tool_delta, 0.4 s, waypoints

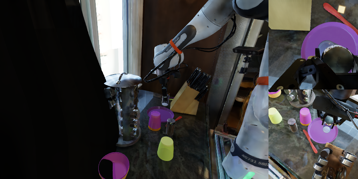R 220 401 793, 19 98 -7, -24 -2 -97, 43. Camera 532, 1 40 92, 100 -1 0

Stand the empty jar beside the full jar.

R585659545502500501460
